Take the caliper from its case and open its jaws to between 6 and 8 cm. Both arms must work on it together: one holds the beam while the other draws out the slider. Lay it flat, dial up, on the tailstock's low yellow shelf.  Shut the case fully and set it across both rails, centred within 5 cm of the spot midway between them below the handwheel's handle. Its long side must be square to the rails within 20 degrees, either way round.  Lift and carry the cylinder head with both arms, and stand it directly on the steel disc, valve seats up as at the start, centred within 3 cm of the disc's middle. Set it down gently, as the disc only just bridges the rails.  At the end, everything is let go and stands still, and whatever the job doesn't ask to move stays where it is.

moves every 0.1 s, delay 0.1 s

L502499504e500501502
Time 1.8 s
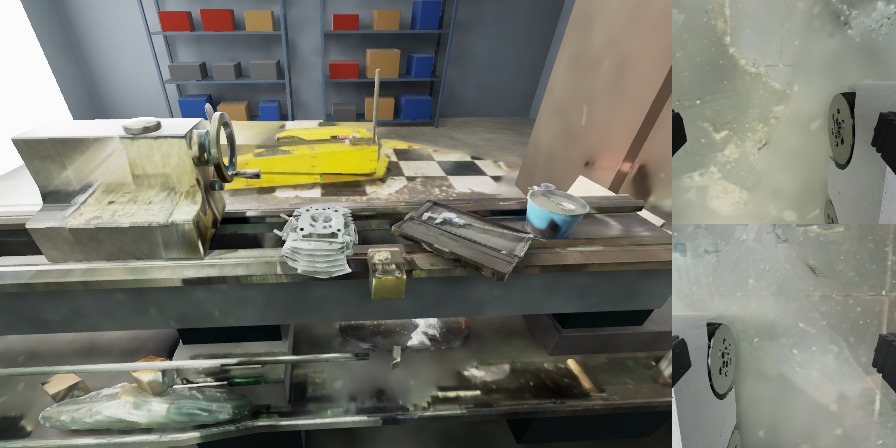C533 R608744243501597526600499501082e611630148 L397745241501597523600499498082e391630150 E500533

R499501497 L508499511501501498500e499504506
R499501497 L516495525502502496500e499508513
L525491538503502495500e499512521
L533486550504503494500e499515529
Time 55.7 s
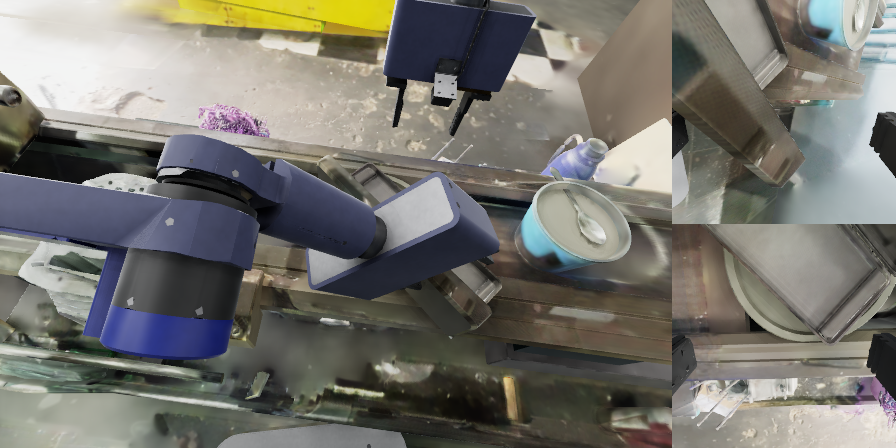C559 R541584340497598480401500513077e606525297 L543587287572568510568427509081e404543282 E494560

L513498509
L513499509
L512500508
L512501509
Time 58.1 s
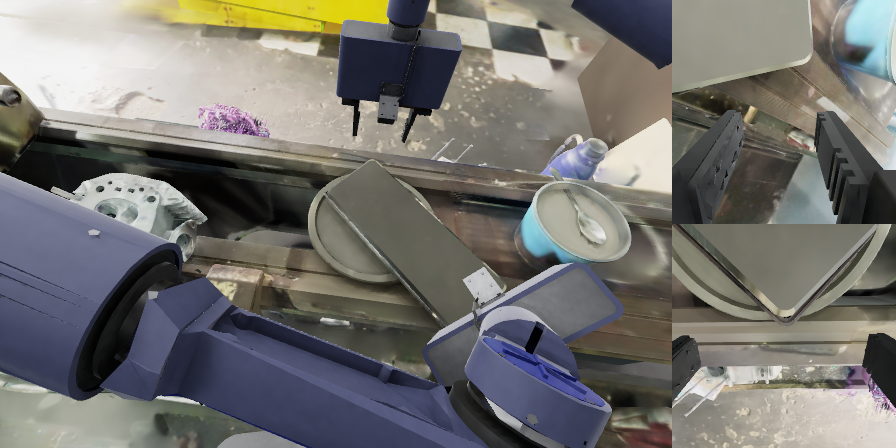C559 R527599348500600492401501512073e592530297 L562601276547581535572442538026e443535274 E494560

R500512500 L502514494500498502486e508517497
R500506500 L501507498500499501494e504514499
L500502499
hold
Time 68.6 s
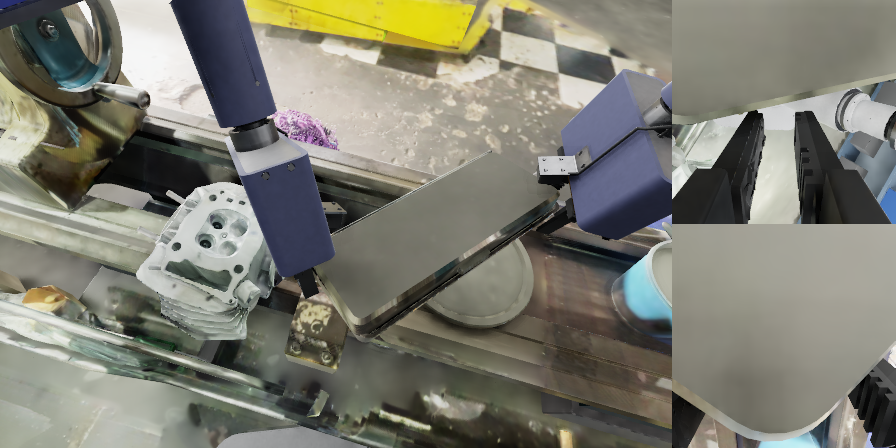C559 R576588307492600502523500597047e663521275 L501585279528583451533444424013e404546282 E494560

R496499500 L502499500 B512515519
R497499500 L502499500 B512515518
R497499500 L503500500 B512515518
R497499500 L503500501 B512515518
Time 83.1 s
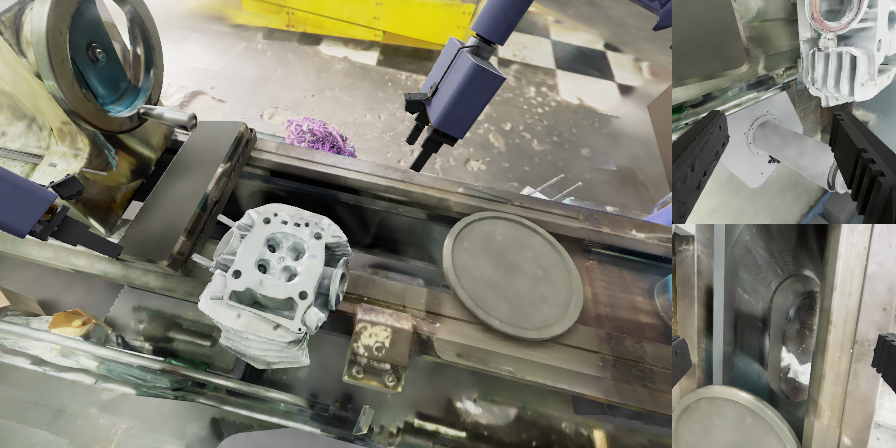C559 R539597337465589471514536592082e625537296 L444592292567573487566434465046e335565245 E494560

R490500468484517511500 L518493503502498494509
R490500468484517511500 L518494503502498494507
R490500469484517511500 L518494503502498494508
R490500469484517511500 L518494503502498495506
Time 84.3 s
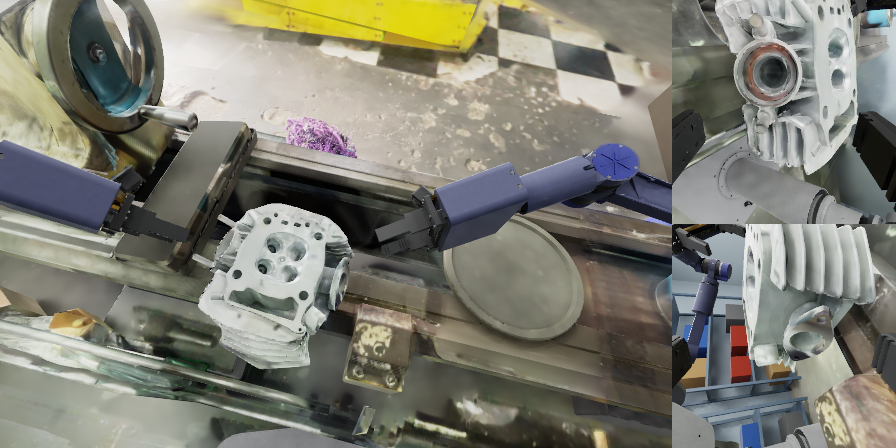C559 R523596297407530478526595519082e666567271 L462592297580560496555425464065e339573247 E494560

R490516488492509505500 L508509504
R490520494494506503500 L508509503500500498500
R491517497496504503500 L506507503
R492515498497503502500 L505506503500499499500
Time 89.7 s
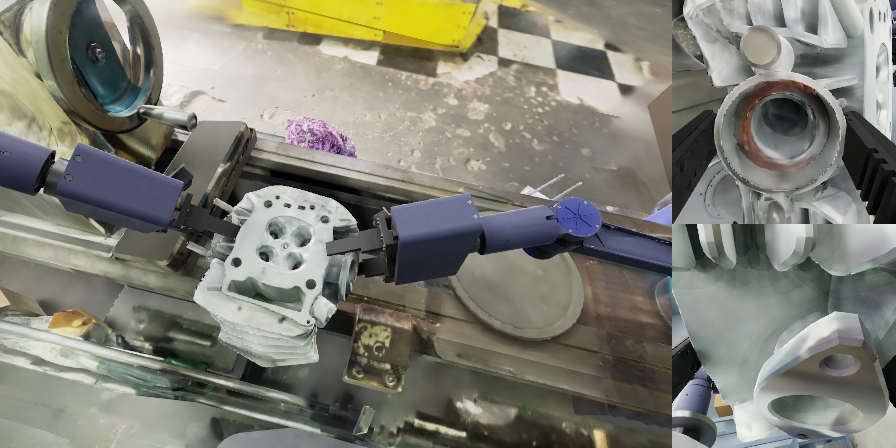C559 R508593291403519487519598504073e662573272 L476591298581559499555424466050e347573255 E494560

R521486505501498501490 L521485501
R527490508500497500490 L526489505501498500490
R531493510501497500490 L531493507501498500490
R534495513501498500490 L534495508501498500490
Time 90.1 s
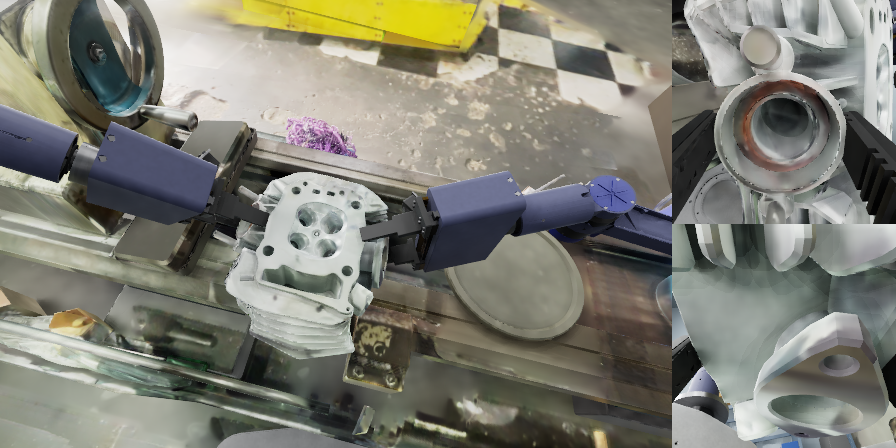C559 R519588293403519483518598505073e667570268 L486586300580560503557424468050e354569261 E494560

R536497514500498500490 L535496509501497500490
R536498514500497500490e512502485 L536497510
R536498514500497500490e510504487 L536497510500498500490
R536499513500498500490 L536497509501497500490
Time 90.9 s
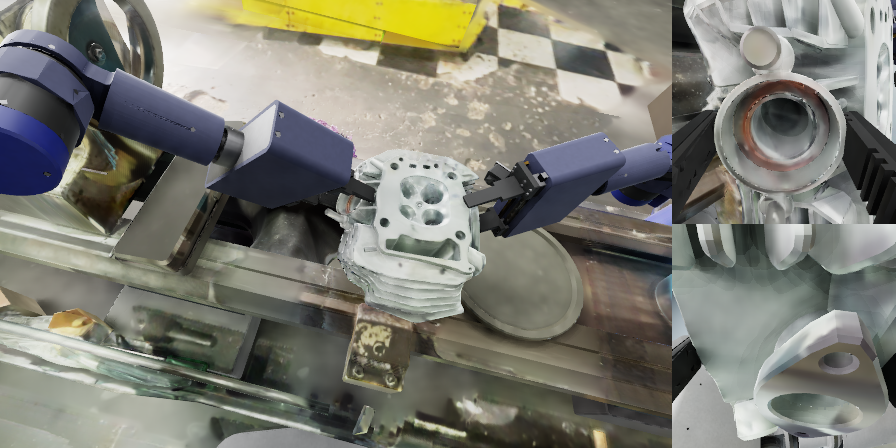C560 R550587304405519475518598507073e677567259 L516584308580560509560425473050e378563276 E494560

R538501504499497500490e507504488 L538501499501498500490
R538502502 L538501498501497500490
R537502501499498500490 L538501497
R537502501499498500490 L538501497501498500490
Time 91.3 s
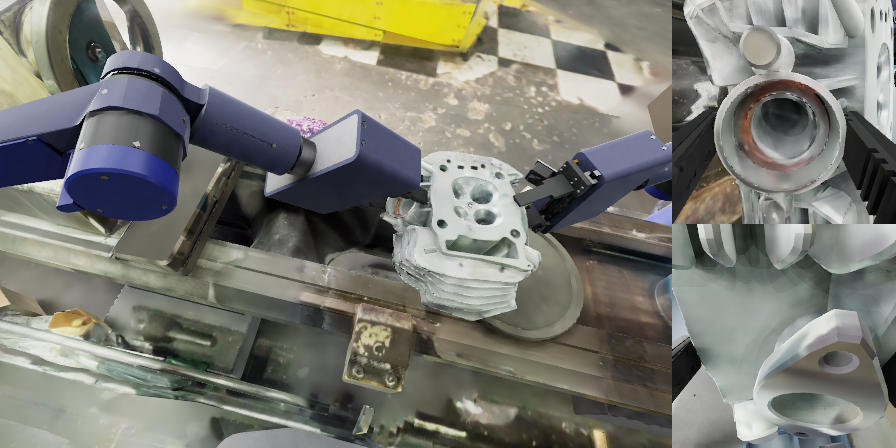C560 R568588306406519471517598507073e681566253 L535585308579560513561424476050e394561279 E494560

R538502501500498500490 L539502497
R538502500499498500490e504502492 L539502497500498500490
R537502501500498500490e503504493 L538501497
R534504501500498500490 L535503498501499500490
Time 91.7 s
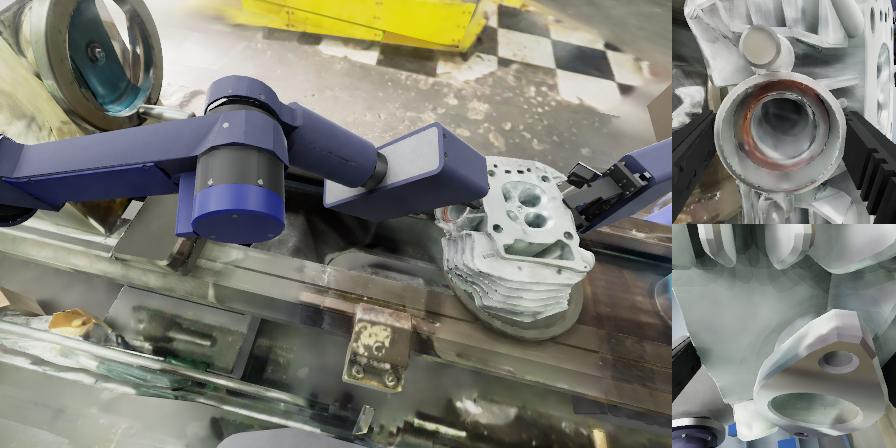C560 R582589306407519468517598508073e683565250 L549586307579560515562425478050e407560280 E494560

R531505501500498500490 L532505498501498500490
R526508501 L527507498
R522509501 L523508500
R518510501 L519509501
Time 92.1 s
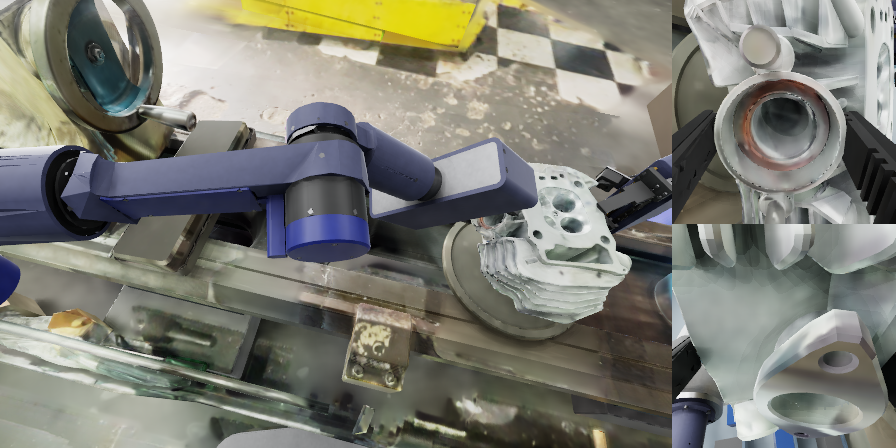C560 R595592307408519466517598509073e684566249 L562589307578560517562425479050e420559280 E494560

R514510501e497510499 L515510500
R510509501e497511499 L511509500
R508508500 L509507501
R505503500 L505503501
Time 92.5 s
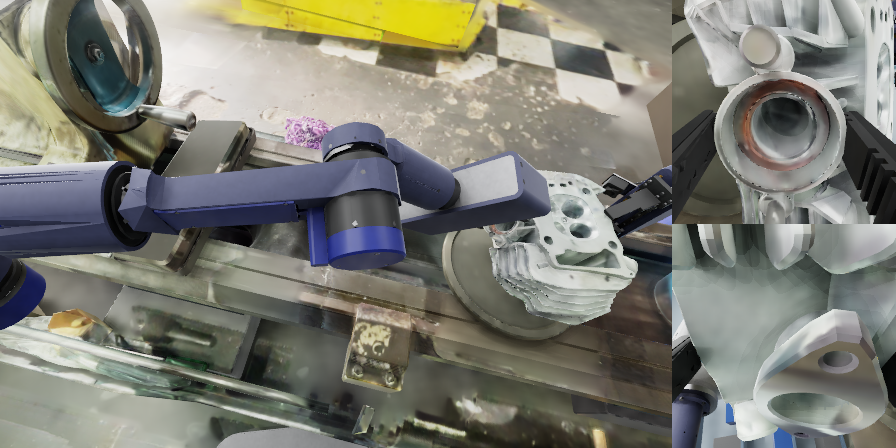C560 R601596307408519466517598509073e683568248 L567594307578560518562425479050e425561278 E494560

L502500499
hold
hold
R500501500498499500490 L501501501
R501503500 L501503501499500500490
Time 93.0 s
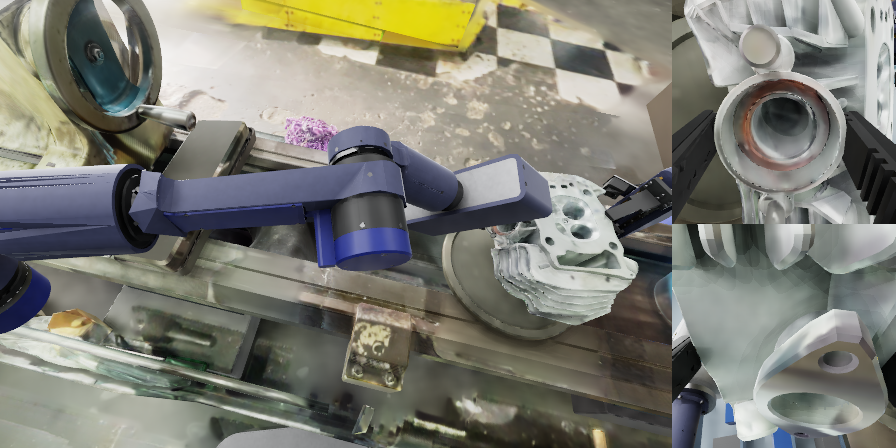C560 R602597308408519466517598508073e683569249 L568595307578560517563425480050e427561278 E494560

R501505500498500500490 L502505501
R501506501497500500490 L502507502499500499490
R502507501497500499490 L502507502498500499490
R501506501498500500490 L502506501
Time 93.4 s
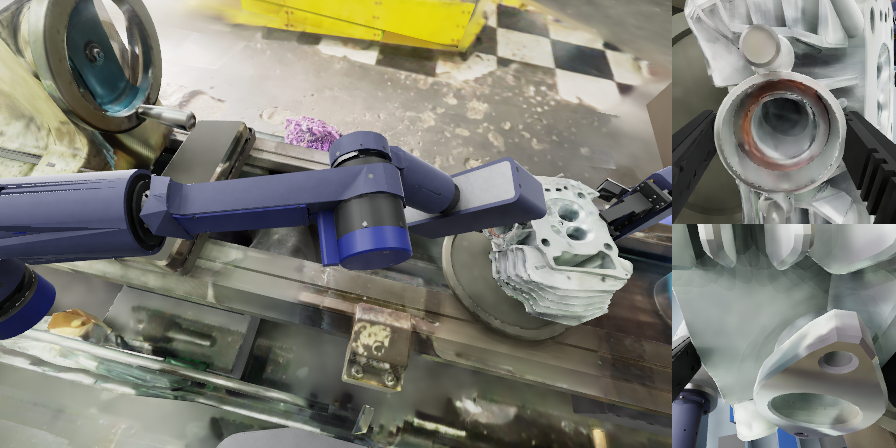C560 R602600308408518465517598505073e682571250 L569597308578560516562424482050e427563277 E494560

R501504500e496511500 L502504500499501500490
R500504499e497511499 L501504500
R500504499 L501503500
R500503499 L501502500
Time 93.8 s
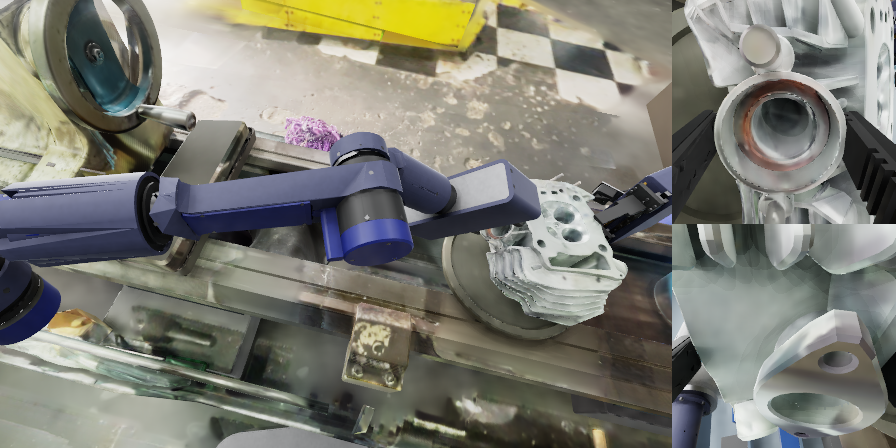C560 R602602308408517465517598504073e681574250 L569600309578560515562424483050e428564277 E494560

R500503499 L501502500
R500503499 L501503500
R500502500 L501502500
R500502500 L500501500
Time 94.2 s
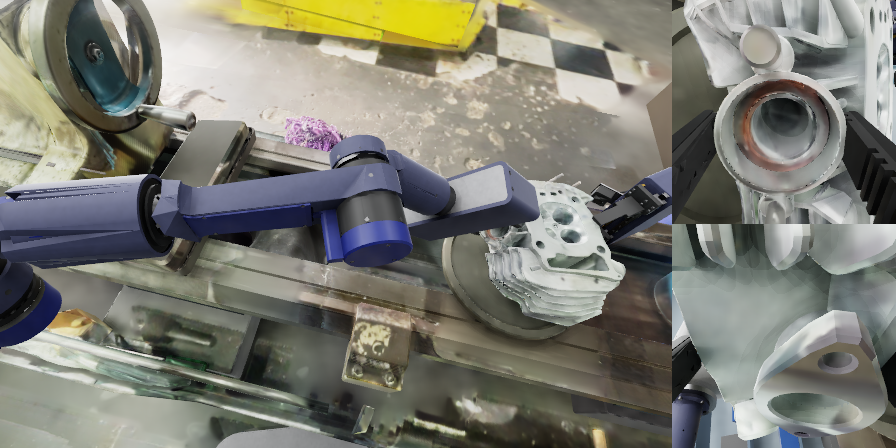C560 R603603308408517465517599504073e680574250 L569600309578560515562424482050e428565277 E494560

hold
Re499505499
Re499505499
hold
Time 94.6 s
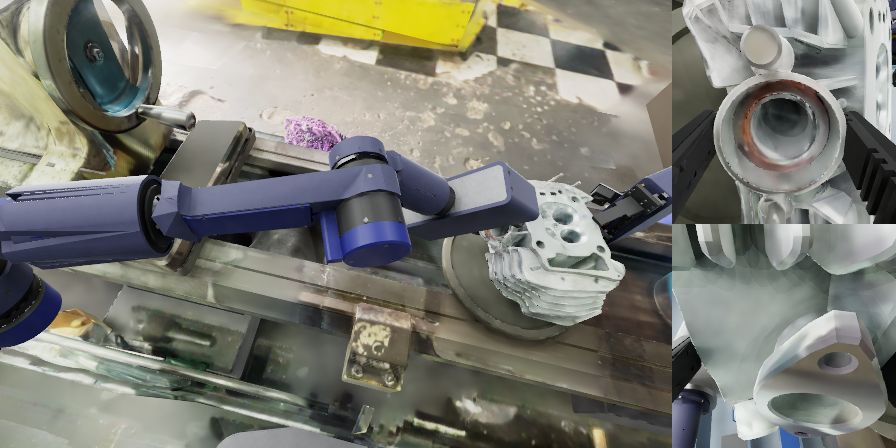C560 R603603309408517465516599504073e680576250 L569600309579560515562423482050e428565277 E494560

hold
hold
R500500499500500500514 L501500500500500500519
R500501499499500500510 L501500500500500500519
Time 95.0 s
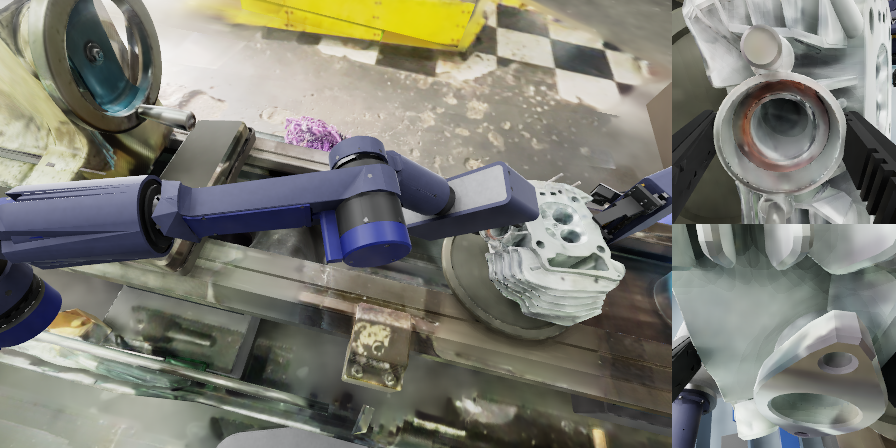C560 R602603309408517465516599504074e680576250 L569600309579560515562423482052e428565277 E494560

R500501499500500500506 L500500499501500500513
hold
hold
hold
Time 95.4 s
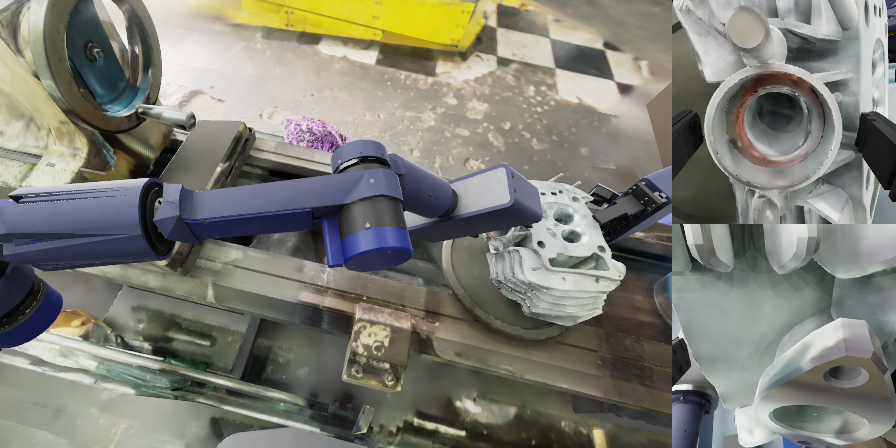C560 R602603308408516465516599503082e680576250 L570600308579559515561423482067e428565277 E494560

R505499502 L497497500
R509499504 L494495499
R513500505 L490492499
R515500506 L487490498
R516496506 L485489498
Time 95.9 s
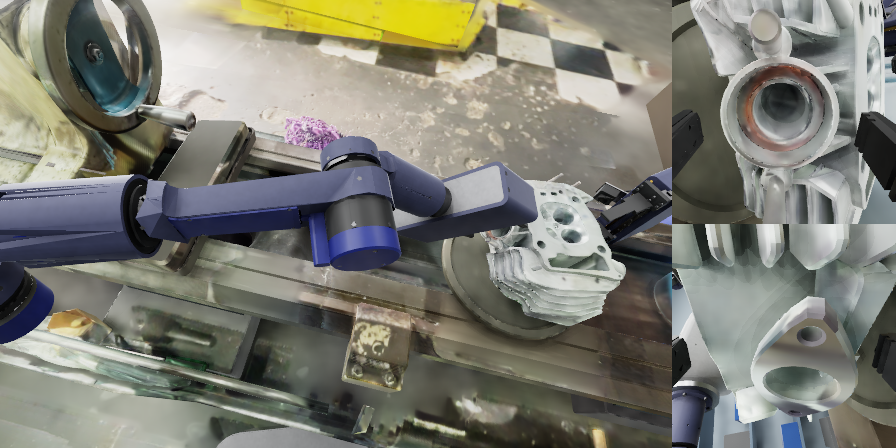C560 R607603310408516465516599502082e679576251 L567598307579559515561423482067e425565277 E494560

R516492506 L484488498
R514485506 L482486498
R513479506 L481485497
R511480505 L484487498
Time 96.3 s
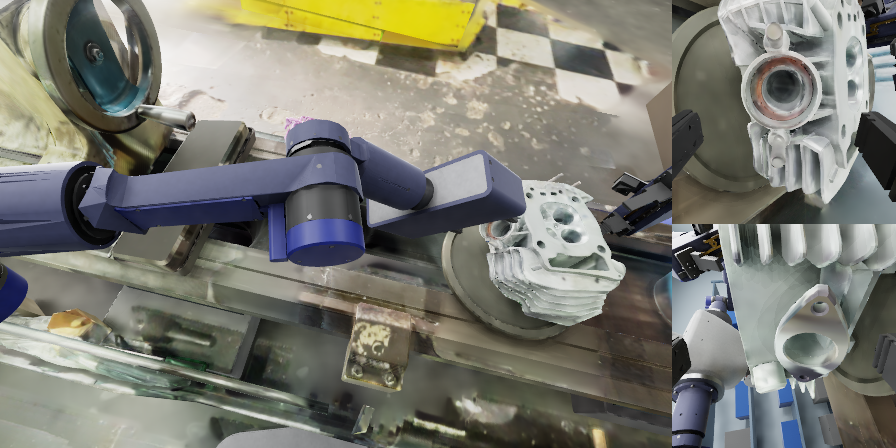C560 R613599312408516465516599503082e678575253 L560593306579559515561423482067e418563279 E494560

R509483504 L487490498
R505490502 L492494499
R501497500 L498498501
hold
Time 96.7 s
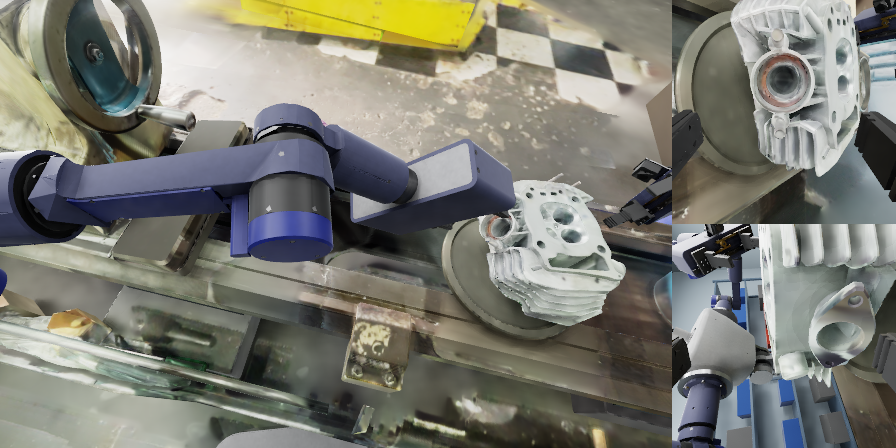C560 R616593314408516465516599503082e679573254 L555590305579559515561423482067e413562280 E494560

hold
hold
hold
hold
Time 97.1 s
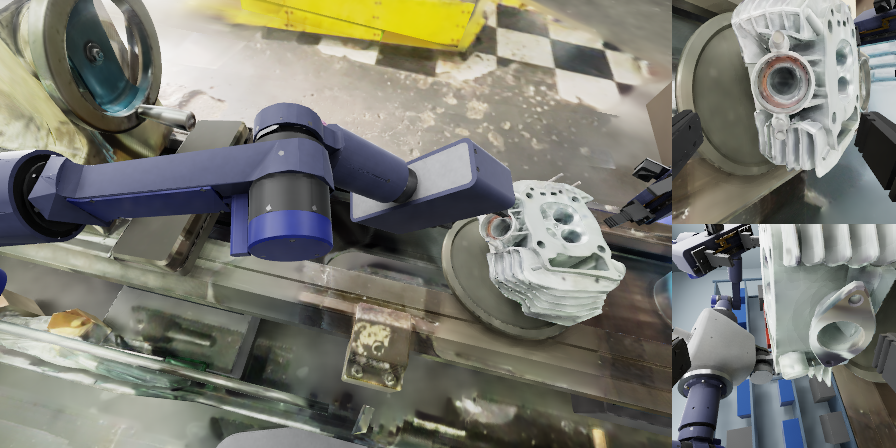C560 R616593314408516465516599503082e679572254 L555590305579559515561423482067e413562280 E494560

hold
hold
hold
hold
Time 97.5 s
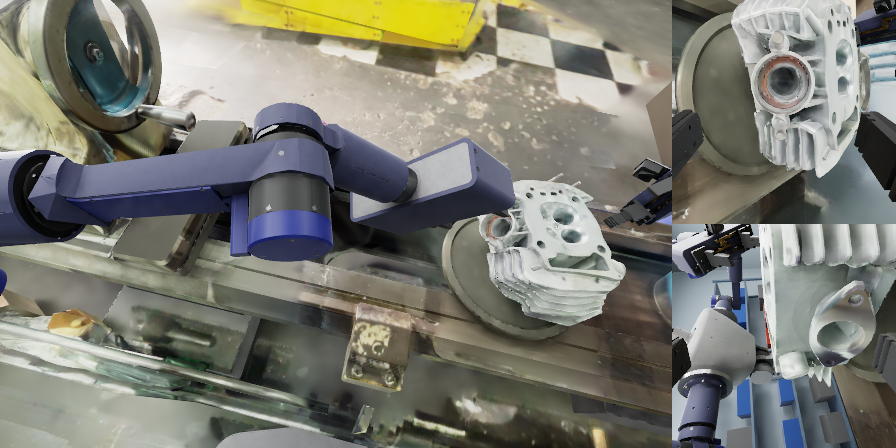C560 R616593314408516465516599503082e679572254 L555590305579559515561423482067e413562280 E494560

hold
hold
hold
hold
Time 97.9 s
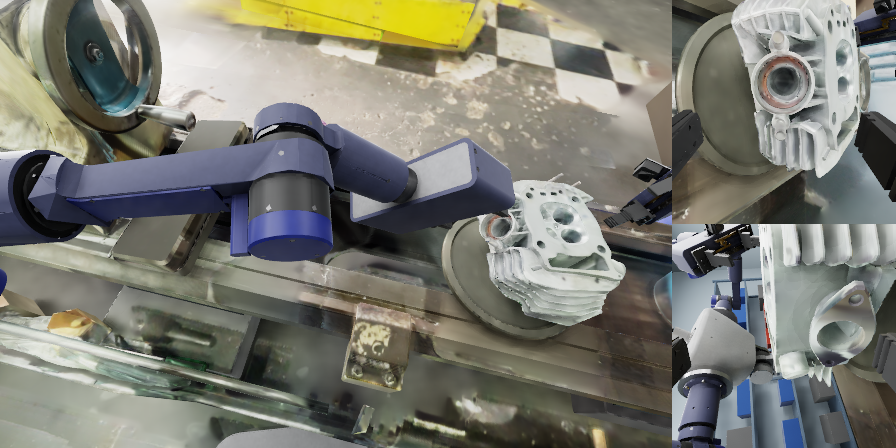C560 R616593314408516465516599503082e679572254 L555590305579559515561423482067e413562280 E494560

done
